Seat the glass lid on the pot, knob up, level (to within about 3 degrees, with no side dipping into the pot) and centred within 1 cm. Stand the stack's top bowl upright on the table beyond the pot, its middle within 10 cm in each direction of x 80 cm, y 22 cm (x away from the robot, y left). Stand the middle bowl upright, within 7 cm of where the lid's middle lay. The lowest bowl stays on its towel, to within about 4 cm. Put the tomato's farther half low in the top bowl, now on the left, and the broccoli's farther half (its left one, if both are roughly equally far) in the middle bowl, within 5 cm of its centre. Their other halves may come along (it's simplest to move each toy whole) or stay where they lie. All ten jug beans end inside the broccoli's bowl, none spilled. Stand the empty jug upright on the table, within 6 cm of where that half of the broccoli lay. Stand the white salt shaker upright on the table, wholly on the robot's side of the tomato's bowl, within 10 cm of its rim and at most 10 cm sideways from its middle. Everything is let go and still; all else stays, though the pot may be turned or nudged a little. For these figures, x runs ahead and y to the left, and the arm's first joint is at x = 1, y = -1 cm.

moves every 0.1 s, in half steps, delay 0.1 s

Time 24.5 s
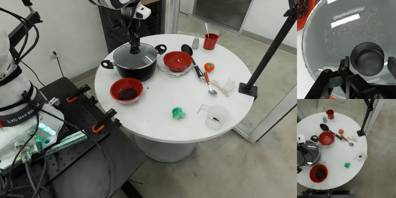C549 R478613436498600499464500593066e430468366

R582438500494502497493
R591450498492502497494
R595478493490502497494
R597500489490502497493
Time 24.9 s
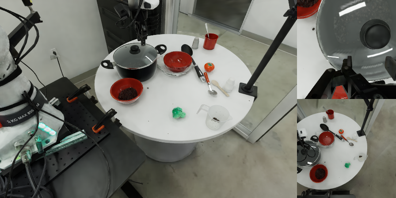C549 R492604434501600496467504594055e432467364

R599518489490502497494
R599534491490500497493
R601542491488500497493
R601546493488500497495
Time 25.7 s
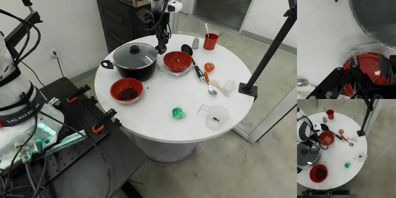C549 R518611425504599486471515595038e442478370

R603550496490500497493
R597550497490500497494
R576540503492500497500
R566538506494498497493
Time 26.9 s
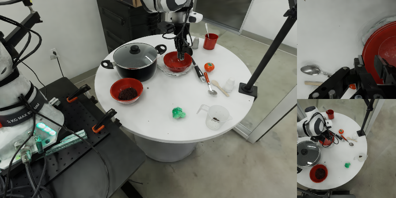C549 R538621421506597478474523594025e452494375

R531518507498498500500
R527516509
R521514510
R517512512
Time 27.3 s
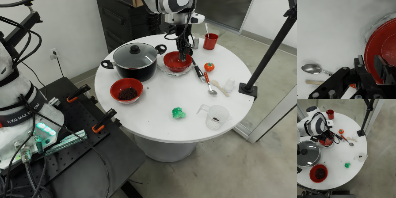C549 R540622420506597477474524594025e453496375

R515510511
R515510509
R513510509
R513510509
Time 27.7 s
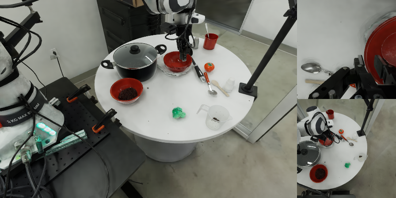C549 R541622421507597477474524593025e454497375

R507508507
R503506506
R500502504
hold
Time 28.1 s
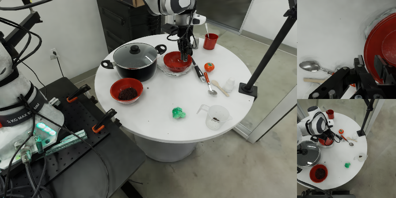C549 R542624422506597477473524593025e455499376

R498496502
R498496500
R496498500
R496498498
R496498498
R498498498
R498498498
R498498498
R496498498
R496498498
R496498498
R496498498
R496498498
R496498498
R497514494
R499526492
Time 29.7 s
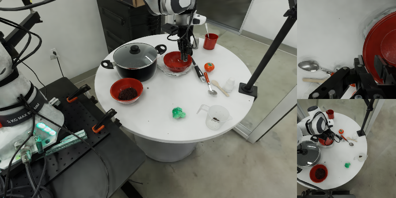C549 R542624422506597477473524593025e455499375

R501536490
R505538492
R508540497
R512538501
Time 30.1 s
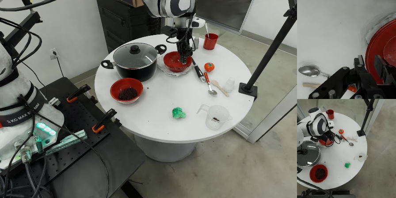C549 R541627419504597476473525593025e455500375

R514538503
R514536503503498494500
R516534503503500494500
R516532503503500494500
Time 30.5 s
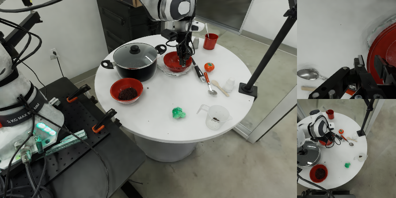C549 R540631418504597475473525593025e456501376

R516526505503500494500
R517520508503500494500
R517516510505500494500
R517514510505500494500
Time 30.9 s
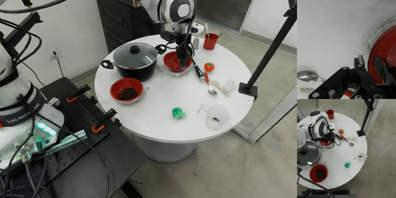C549 R540632418504597475473525593025e456502376

R517514510505500494500
R515516509
R511514507
R510512505
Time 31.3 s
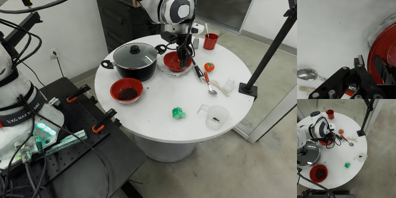C549 R542633419506597477473524593025e456503376

R506506505
R506502505
R504498504
R504498504
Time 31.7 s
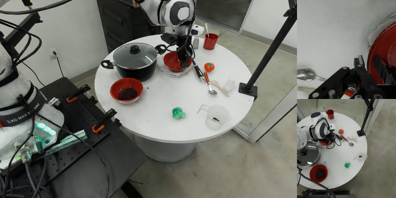C549 R542634419507597477473524593025e457504376

hold
hold
hold
hold
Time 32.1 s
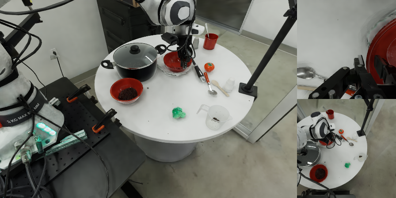C549 R543634419507597477473524593025e457504376

R498500498498500502475
R498498498498500502475
R498498498498500502477
R496498498498500502487
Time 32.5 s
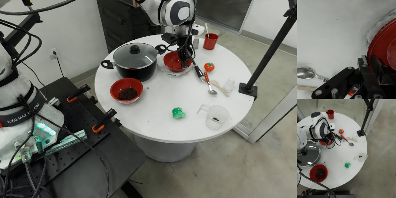C549 R543634419507597477473524593006e457504376

R498498498500500502494
R498500498500500500494
R498500498500500500494
hold
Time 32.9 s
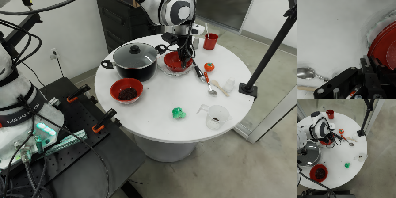C549 R543634419507597477473524593006e457504376

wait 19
R500488498512500505494
R502478498525500508494
R506466499539500512494
R510456499547498512495
R518428496535498509495
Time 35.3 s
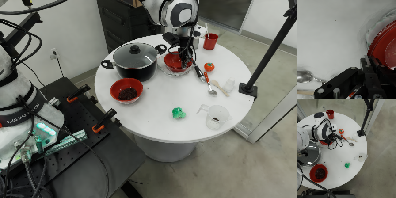C549 R543633418502599489474511596004e459500372

R525404494524498506496
R522380502514498501500
R513366509510498501500
R501396512508498503500
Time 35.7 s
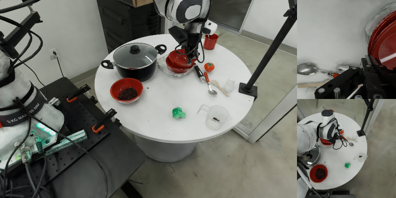C549 R549618416502600498474502597003e461492365

R495432510506496505497
R491466505504496504497
R493486505
R495490508
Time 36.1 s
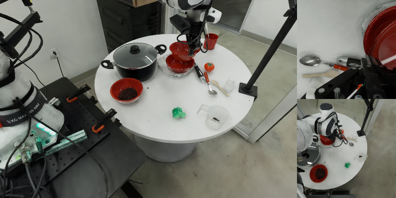C549 R548613416501600498474502596003e459488363

R499488510
R501486510
R503486506
R504488504
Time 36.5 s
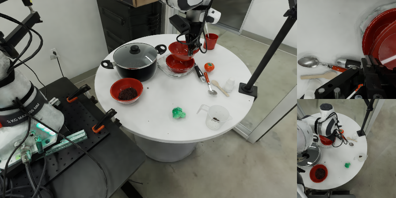C549 R547612417500600500472500596003e459487362

R504494502
R504498502
R504502502
R502504502
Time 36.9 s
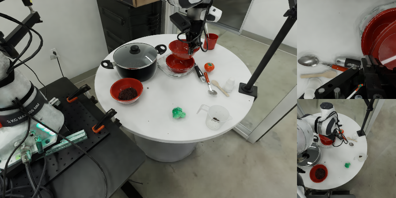C549 R547611417499600500472500596003e459487362

R504504502
R504504502
R504504500
R504506500
R502506500
R504506500
R504504500
R504502500
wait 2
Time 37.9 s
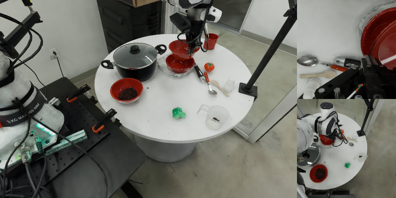C549 R548612417500600500472500596003e459487362

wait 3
R484482523500506500498
R467466547500510500498
R449458568500514500498
R436454580498516500498
R433454576498518500498
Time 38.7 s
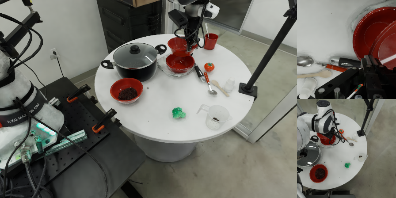C549 R542608427500600501477499597003e457487365

R433462570498518500498
R438468564498518500498
R442474559498518500498
R440482561498518500498
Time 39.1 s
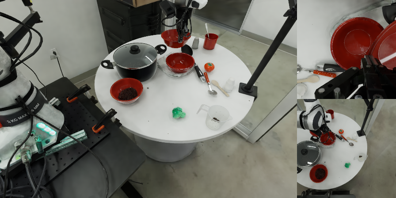C549 R533604439499600501484499599003e452486369

R438486562498518500498
R440490563496518498498
R440496565496518498498
R441502567496518498498
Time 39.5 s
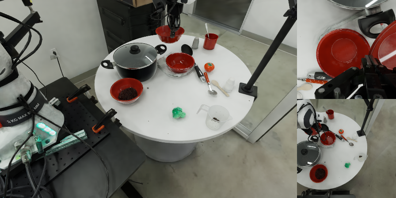C549 R524603450499600501491499600003e448486372

R446508565498516498498
R447516567498516498498
R447522567498518498498
R449524568498518498498
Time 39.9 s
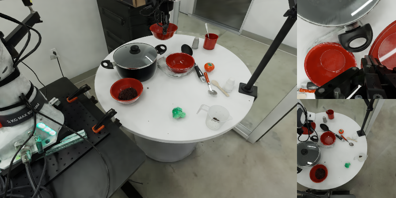C549 R516604458499600501497499600003e445488376

R449528570498518500498
R449532572498518500498
R451532570498518500498
R451538570498518498498
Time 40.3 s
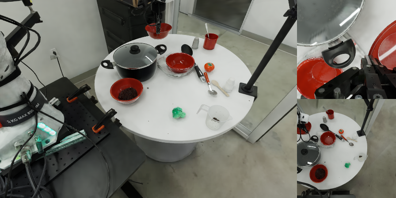C549 R507609469499600500505500600003e442494382

R449544572498518498498
R451544570500518498498
R455552568500518498498
R458556566500518500498
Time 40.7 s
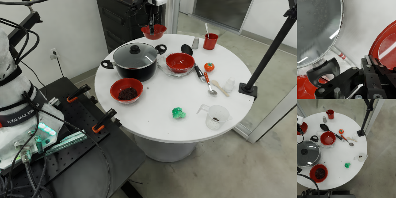C549 R499615478500600500511500599003e440500386

R460558565500518500498
R464562559500518500498
R471560554502516500498
R475554548502514500498
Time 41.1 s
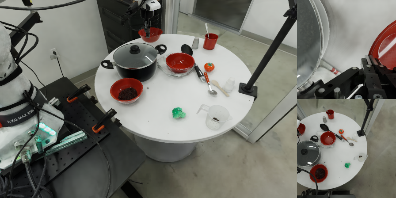C549 R493624485500600499517501598002e438509390

R482546541502514500498
R487532535502512500498
R489526529502510500498
R490522525502508500498
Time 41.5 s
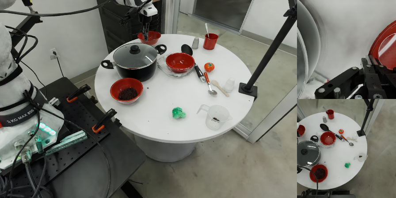C549 R491631488500600499521501598002e438517392

R492518523502506500498
R490518521502506500498
R490518519502506500498
R490518519502506500498
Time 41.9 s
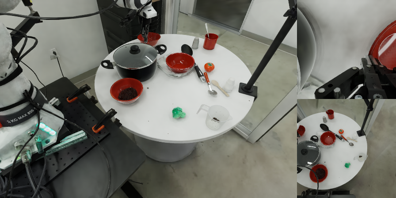C549 R490634490500600499522501598002e438521393

R490516517
R491510515
R491508513
R491506511
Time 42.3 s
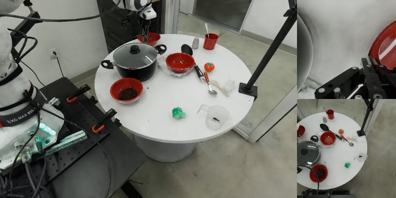C549 R490635491500600499522501597003e438523393

R491506509
R491506509
R491506507
R493504507
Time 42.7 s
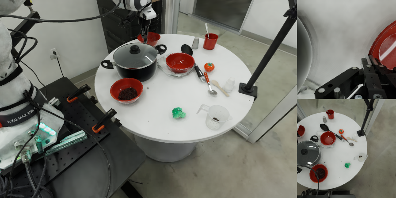C549 R490635491500600500523500597003e437524393

R496504504
hold
hold
R502500498500500500523
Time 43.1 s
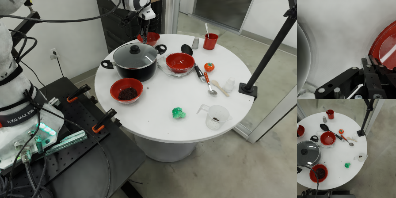C549 R489635492500600500524500597003e437524394

R502500498500500500523
R502500498500500500521
R502498500500500500513
R502496500
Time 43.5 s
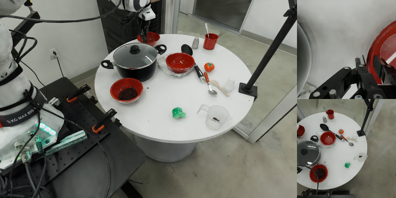C549 R489636492500600500524500597025e437525394

R502496502
hold
hold
hold
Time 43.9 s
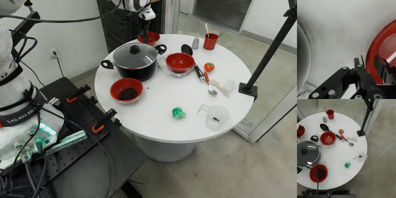C549 R489636492500600500524500597025e437524393

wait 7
R514472483
R525444470
R544418442496490500500
R556402417492482501500
R555410403488478501500
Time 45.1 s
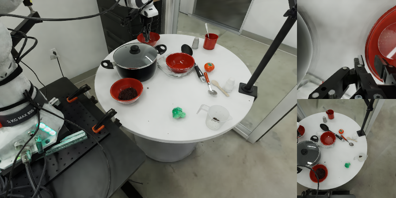C549 R498626487501600499522500598025e439518391

R550426398488476503500
R540444399488476501500
R535460401488476501500
R535466401488476501500
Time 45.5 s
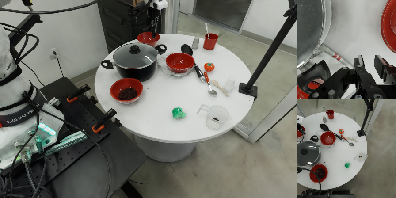C549 R508618476501600495514505599025e443508388

R535470401488476501500
R539472401488476501500
R540476399488476501500
R539478401488476501500
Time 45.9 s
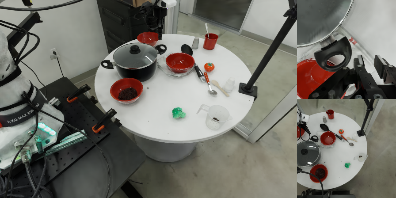C549 R515616466502600491507509599025e445504385

R539484401488476501500
R537488401490476501500
R537492403490476501500
R535498403490476501500
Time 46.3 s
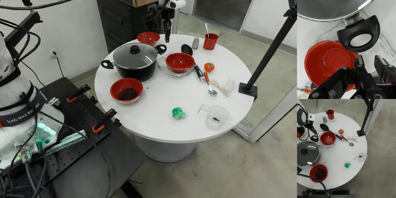C549 R524615454502599487498513599025e448501382

R537502405490476501500
R537506407492476501500
R537512409492474501500
R534516411492474499500
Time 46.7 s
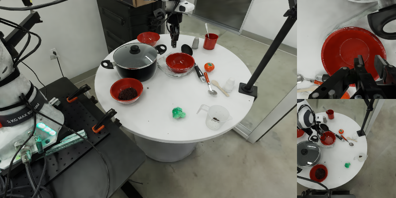C549 R532617441502598482490518598025e451500379

R532518417494476499500
R520514438496480498500
R513514447496480498500
R508514457496482498500
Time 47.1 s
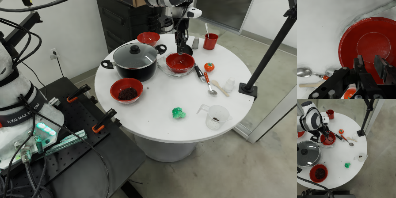C549 R538620431503598479484522596025e454500377

R506514460498482498500
R508514463498484498500
R507512467498484498500
R505512470498486498500
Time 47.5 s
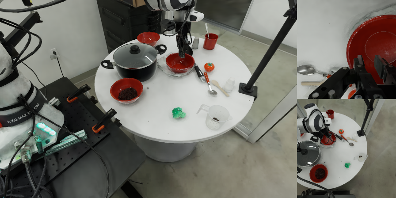C549 R540622426504597477480523595025e455500376

R504510474500486498500
R504512476500486498500
R504512476498486498500
R504512476498488498500
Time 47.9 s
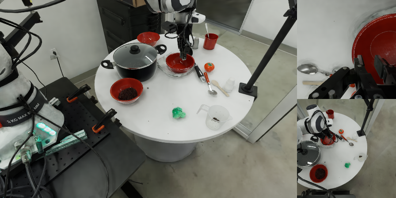C549 R542623424505597477478524595025e456500375

R502510482500488498500
R499510486500490498500
R497508490500490498500
R497506492500490498500
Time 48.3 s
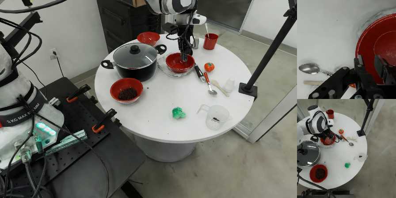C549 R542624422505597476477524594025e456500375

R497506492500490498500
R497504492500490498500
R495504493500492498500
R492500495
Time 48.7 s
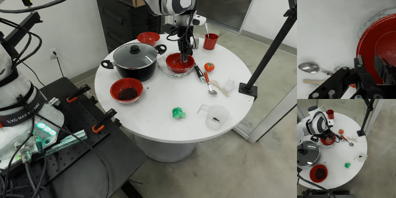C549 R543625422507597476474525593025e456500375

R492496497
R492492499
R492490501
R494490501
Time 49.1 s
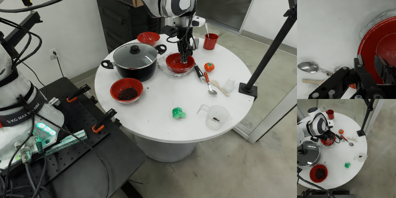C549 R542625421507597476473525593025e456499375

R496494500
R498500500
hold
R502504500
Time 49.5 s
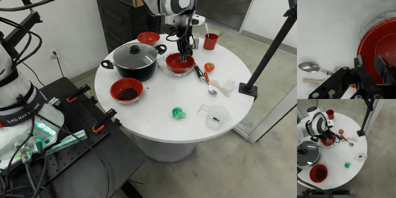C549 R541624421507597477473524593025e456498374

R502504500
R502502502
R502502502
R502502502
R502502502
R502502502
R504502500
R504502500
R504502500
R517506492
R530508481
R530524479
R528534481
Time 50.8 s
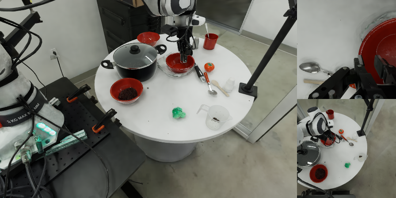C549 R543625419506597476474525593025e456499374

R523540486
R519540494
R516534498
R516528501
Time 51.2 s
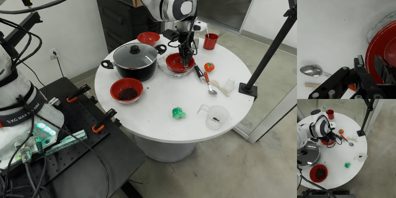C549 R544631417506597475474526593025e458502374

R516524501
R516522501
R516522500
R516518500
